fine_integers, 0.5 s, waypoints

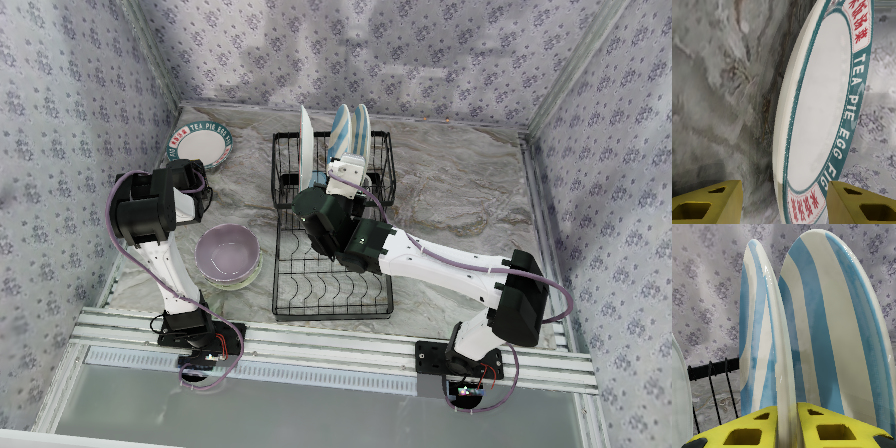R 282 -7 328, 99 -10 -11, -11 -99 -9, 5. L 452 428 32, 84 23 -48, 47 12 87, 34. Camera -195 -22 947, 49 3 -87, 9 -100 1
28176,-678,32777,23281,-2240,20947,528,45229,42822,3239,13890,18065,10693,3429

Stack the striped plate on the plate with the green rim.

28140,-1531,37381,23375,-1990,20954,0,41238,37924,11142,13832,15724,9401,6700
